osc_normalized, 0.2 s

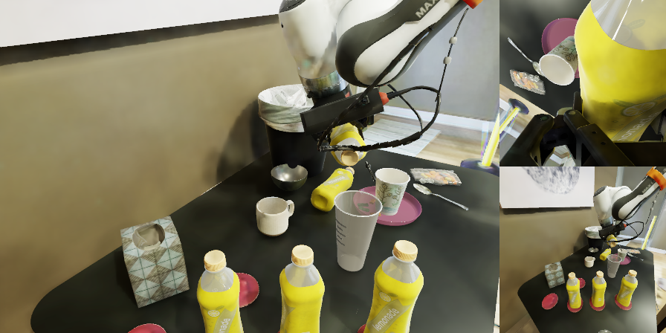R 507 -59 276, -5 -52 -85, 80 49 -35, 61. Camera 219 573 564, 61 -65 -46, -75 -66 -5

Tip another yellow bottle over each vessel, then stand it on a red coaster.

[0.035, 0.107, -0.040, 0.097, 0.014, -0.032, 0.52]
